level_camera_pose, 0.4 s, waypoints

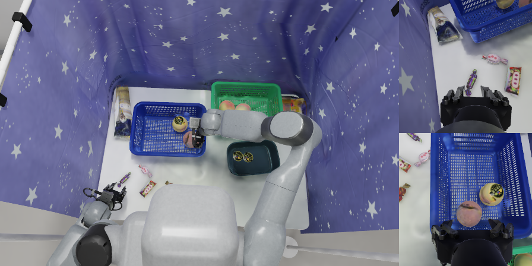R -11 1293 451, -24 96 13, 6 -12 99, 89. L -357 1352 229, 5 83 55, 92 17 -35, 42. Camera 1416, 1 94 34, 100 -1 0
R497823363476596513506488599089 L411838307505583555592517465042

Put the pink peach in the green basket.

R492846366476596513506488599089 L411838307505583555592518465042
